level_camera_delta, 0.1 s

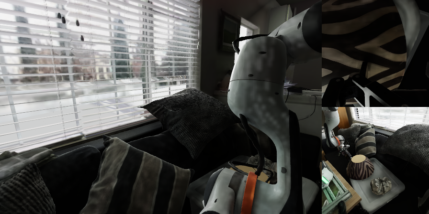R 248 531 431, 45 69 57, -42 72 -55, 88. Camera 732, -1 21 98, 100 3 0

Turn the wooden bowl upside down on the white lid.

R506488507503499498499
